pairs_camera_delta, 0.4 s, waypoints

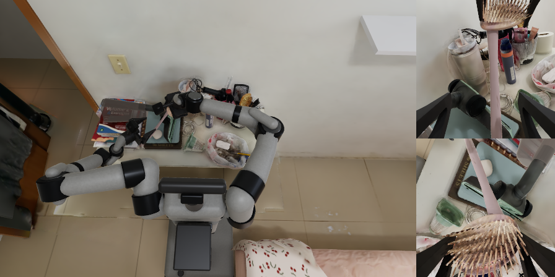R -160 -125 1074, -35 27 90, -40 -91 11, 62. L -275 -64 1092, 72 -52 46, 63 77 -12, 68. Camera 1235, 1 -47 -88

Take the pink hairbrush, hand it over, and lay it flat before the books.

R: position x=-7 y=+1 z=+1 rotation rx=-0.8 ry=-0.5 rz=+1.9 grip=-41 | L: position x=+0 y=+0 z=+0 rotation rx=+0.0 ry=+0.0 rz=-0.1 grip=+1
